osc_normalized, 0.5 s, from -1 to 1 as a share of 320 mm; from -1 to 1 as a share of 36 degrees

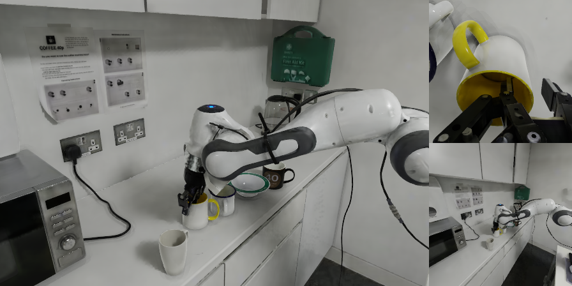R 781 223 77, 23 3 -97, -19 98 -1, 39. Camera 232 772 596, 59 -72 -36, -77 -64 1

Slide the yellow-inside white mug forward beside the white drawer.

[0.001, -0.001, -0.001, 0.000, 0.000, 0.000, 0.11]
